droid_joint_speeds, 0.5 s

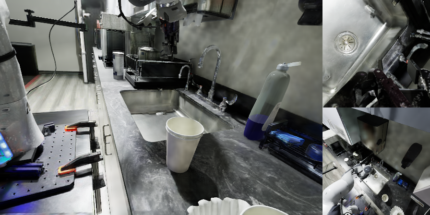R joints 10 -6 6 -139 29 160 37, 563 160 236, 41 30 -86, 63 59 50, 45. Camera 196 -485 291, 43 81 -39, 90 -42 11

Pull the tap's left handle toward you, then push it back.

[0.06, 0.31, -0.01, 0.25, -0.22, 0.15, 0.51, 0.49]
